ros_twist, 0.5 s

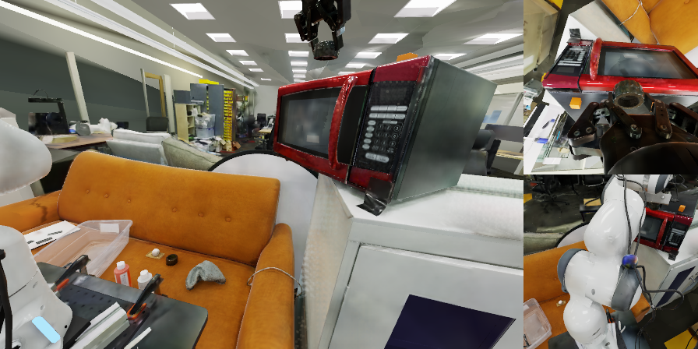R 429 -498 965, 33 -40 -86, 74 68 -3, 62. Camera -120 -463 817, 92 18 -34, 22 -97 7

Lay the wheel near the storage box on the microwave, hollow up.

twist: {linear: {x: 0.055, y: -0.073, z: -0.036}, angular: {x: 0.00, y: 0.00, z: 0.00}}
gripper: {position: 0.022}
